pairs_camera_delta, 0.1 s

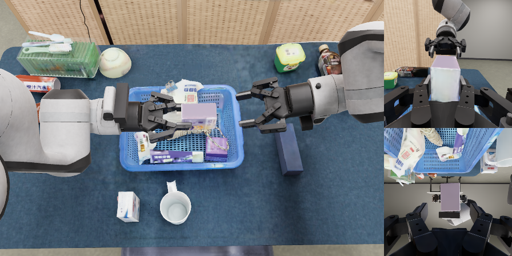R 123 -44 682, -95 16 26, 3 90 -43, 65. L -19 -28 698, 100 0 7, 3 90 -44, 39. Camera 846, 0 -43 -90

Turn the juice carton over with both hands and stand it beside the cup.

R: position x=-8 y=+3 z=+1 rotation rx=+1.4 ry=-0.2 rz=+0.5 grip=+1 | L: position x=+0 y=+0 z=+0 grip=-39
